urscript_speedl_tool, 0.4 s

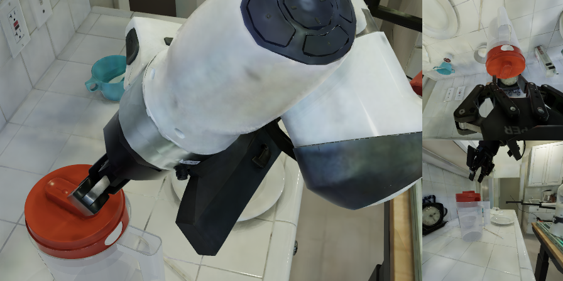R -123 427 333, -51 81 29, -50 -1 -87, 51. Camera 732, 0 74 67, 100 0 0

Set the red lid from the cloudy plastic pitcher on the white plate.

speedl(in_tool([-0.013, 0.024, 0.012, 0.00, 0.00, 0.00]), a=5)
rq_move(104)
